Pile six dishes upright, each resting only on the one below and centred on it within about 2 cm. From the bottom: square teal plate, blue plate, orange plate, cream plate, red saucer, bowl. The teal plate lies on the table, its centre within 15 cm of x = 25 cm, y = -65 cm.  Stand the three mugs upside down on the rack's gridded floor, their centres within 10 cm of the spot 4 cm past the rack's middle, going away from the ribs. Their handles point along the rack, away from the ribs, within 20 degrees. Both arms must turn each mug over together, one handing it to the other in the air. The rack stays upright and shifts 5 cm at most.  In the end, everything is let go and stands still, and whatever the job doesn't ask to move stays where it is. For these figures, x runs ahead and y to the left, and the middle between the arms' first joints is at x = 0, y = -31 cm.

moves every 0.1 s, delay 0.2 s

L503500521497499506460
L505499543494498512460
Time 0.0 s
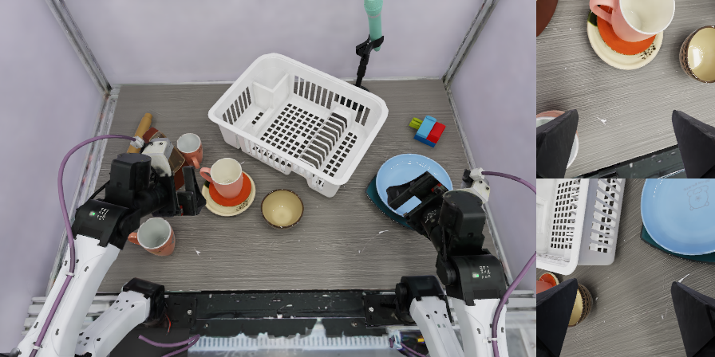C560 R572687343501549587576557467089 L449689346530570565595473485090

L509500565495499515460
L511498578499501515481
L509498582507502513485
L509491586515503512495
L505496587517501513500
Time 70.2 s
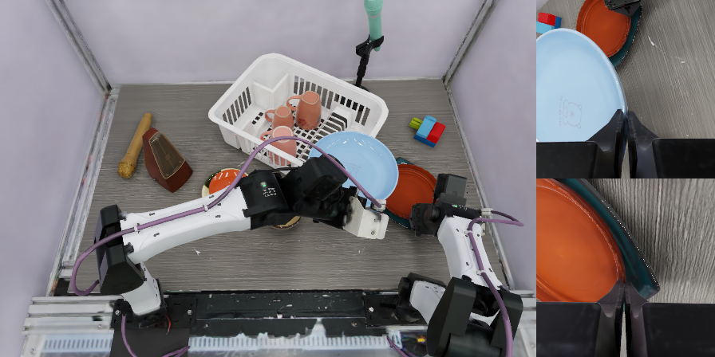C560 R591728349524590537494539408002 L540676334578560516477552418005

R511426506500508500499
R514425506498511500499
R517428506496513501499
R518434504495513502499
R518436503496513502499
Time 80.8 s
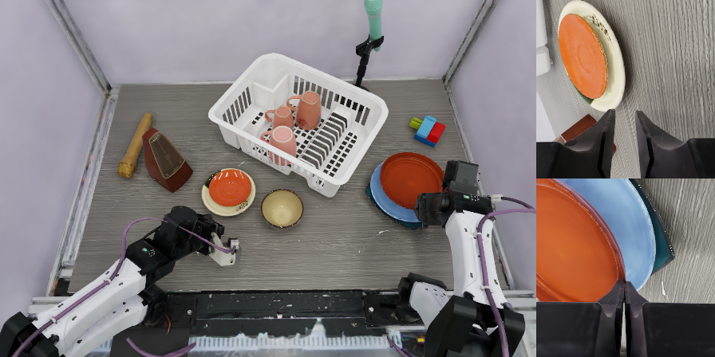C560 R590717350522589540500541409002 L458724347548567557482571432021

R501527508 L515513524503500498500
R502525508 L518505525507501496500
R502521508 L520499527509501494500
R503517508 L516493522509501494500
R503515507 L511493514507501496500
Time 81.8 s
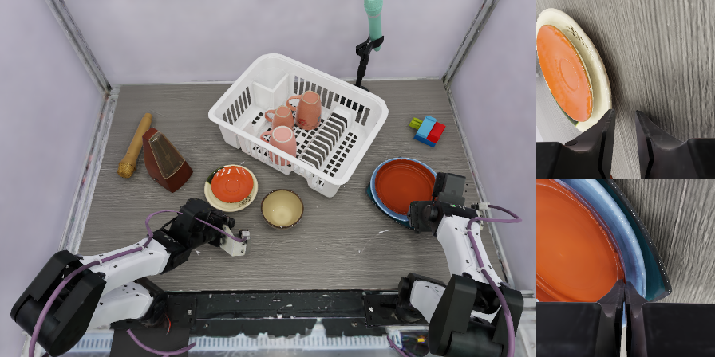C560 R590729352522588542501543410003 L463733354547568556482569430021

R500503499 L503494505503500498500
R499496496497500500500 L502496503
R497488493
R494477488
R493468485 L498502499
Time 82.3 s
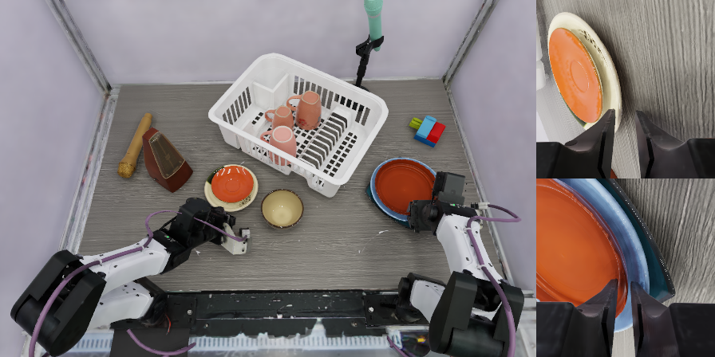C560 R590729352522588542501543410014 L464731356549565558484572432021

R494458481496496501518 L498502499
R496455477493492503518 L498502499
R502451473491483503513 L498502499
R505449471490473503500 L499502499
R509450472492466501500 L499502499
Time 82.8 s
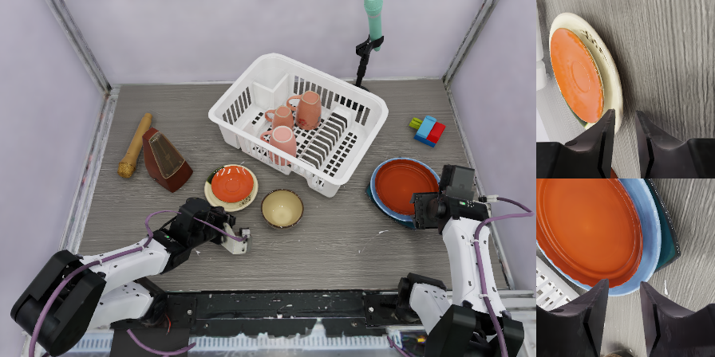C560 R589713349520587545505545411032 L464731356549565558484572432021

R509452474493460501500 L499502499
R508459477495459501500 L498502499
R506461479497459502500 L498502499
R497475484498468503500 L498502499
R490487489499477504500 L498502499
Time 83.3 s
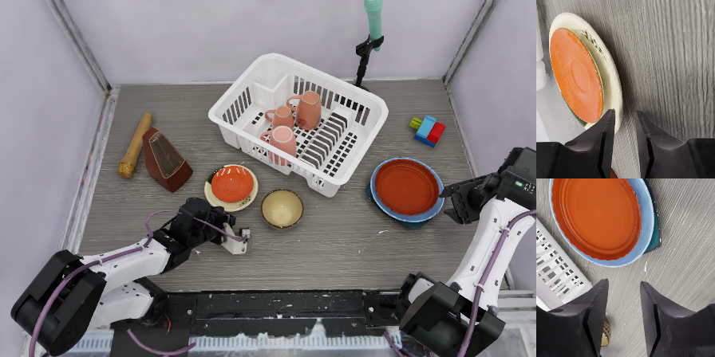C560 R600692343508588546534541415032 L464732356549565558484572432021

R486497492499485504500 L499501499
R488498495499491504500
R492497497500494504500
R494497498500496504500
R495497499500498503500
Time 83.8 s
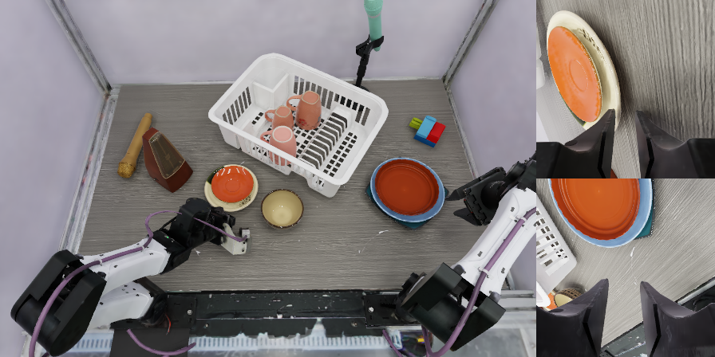C560 R599690341499589546548541422032 L464732356548566558484571432021

R498497501
R499498501
hold
hold
hold
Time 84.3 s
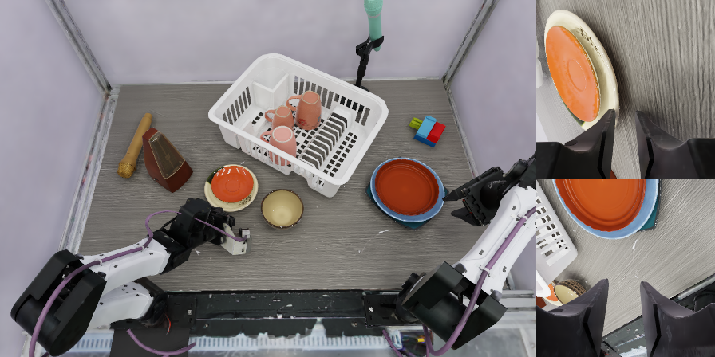C560 R597689340495589546549542424032 L464732356548566557483571432021

L503498505
L505498508
L507498512
L510497515
L508497512
L506497508
L504497505
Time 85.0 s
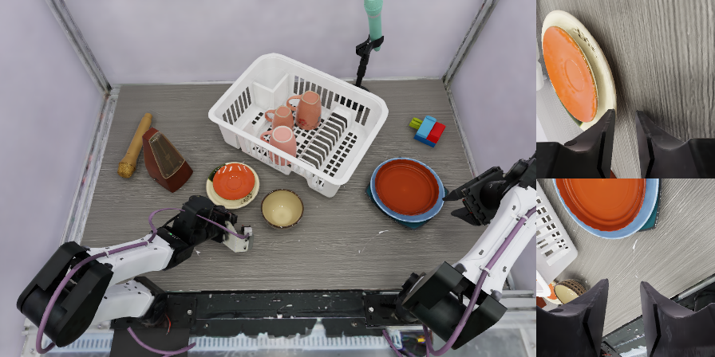C560 R597689340495589546549542424032 L465733358548567557483571432022

L503497504
L503497504
L503497504
L503497504
L503497503
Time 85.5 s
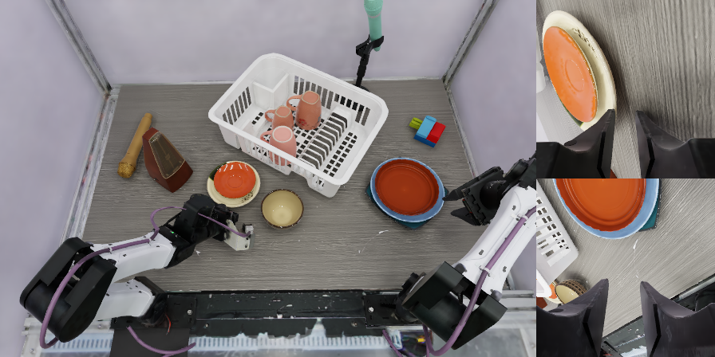C560 R597689340495589546548542423032 L465733358548566558483571432022

L503497502
L502497501
L502497501
L501497501
L501497501
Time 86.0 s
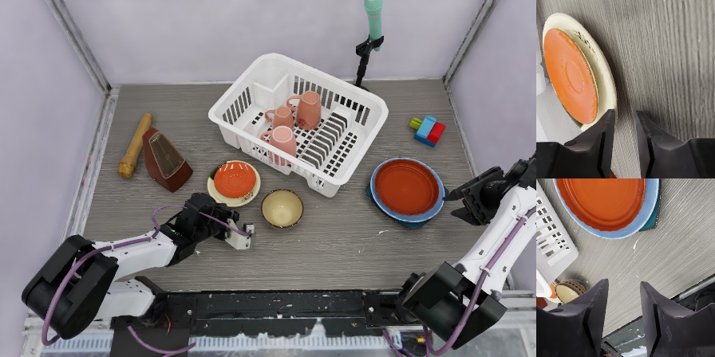C560 R597689340495589546548542423032 L466733359548567557483571431022

L501498501
L501498501
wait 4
L499494501
L498490502
L497487504
L495489505
L495496502
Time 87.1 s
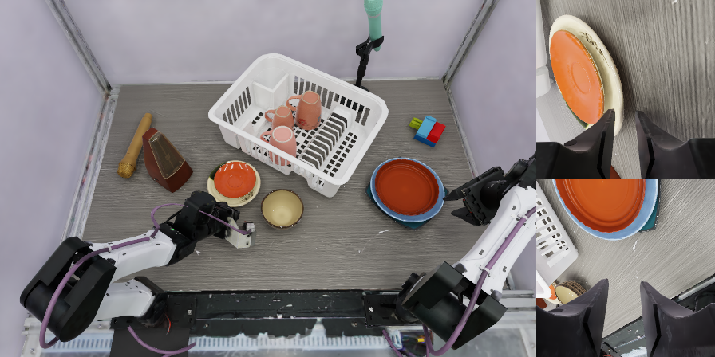C560 R598689340496589546548542423032 L466730360549566558484572432022

L496501499
L500505498499502502500
L502505500
L503506503
L504507504
